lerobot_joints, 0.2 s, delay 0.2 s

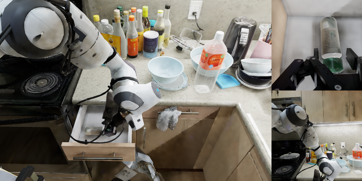R joints 0 48 -19 -110 54 113 13, 475 -42 -81, -21 64 -74, 94 33 2, 54. Camera 33 -372 655, 68 26 -68, 35 -94 0
{"j1.pos": -0.3, "j2.pos": 47.7, "j3.pos": -19.2, "j4.pos": -110.1, "j5.pos": 53.7, "j6.pos": 112.8, "j7.pos": 13.1, "grip.pos": 61}

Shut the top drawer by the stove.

{"j1.pos": 4.6, "j2.pos": 24.0, "j3.pos": -28.4, "j4.pos": -132.3, "j5.pos": 50.1, "j6.pos": 124.3, "j7.pos": 6.2, "grip.pos": 49}
